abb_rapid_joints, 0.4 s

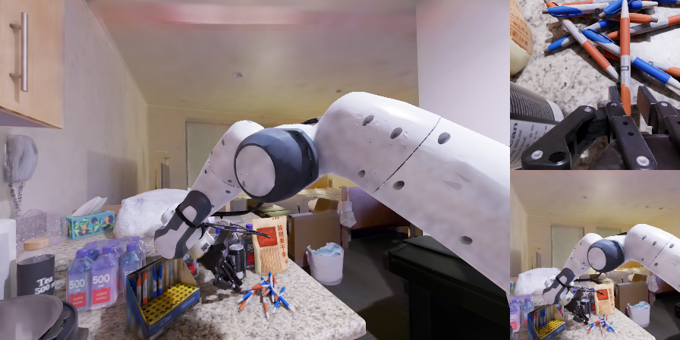R joints 14 52 -16 -76 -17 100 -26, 622 -92 29, -41 -49 -77, -61 77 -17, 24. Camera 113 326 417, 70 -71 1, -71 -70 -2
MoveAbsJ [14.1,52.3,-15.8,-75.8,-16.6,99.7,-26.2], vmax, fine, tool0;
g_MoveTo 23.5;

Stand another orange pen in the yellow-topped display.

MoveAbsJ [13.6,52.1,-15.6,-77.8,-16.2,102.8,-25.8], vmax, fine, tool0;
g_MoveTo 23.1;
